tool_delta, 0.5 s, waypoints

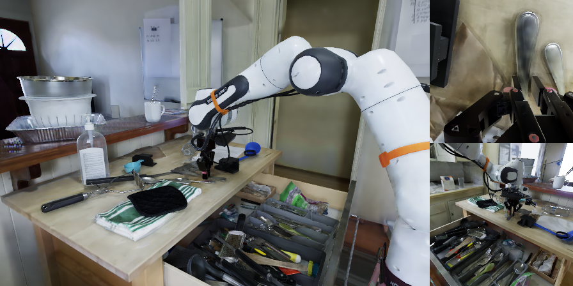R -30 417 978, 1 100 0, -35 0 -94, 21. Camera 430, 0 28 96, 100 -1 0

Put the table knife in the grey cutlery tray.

R495499503501498499479
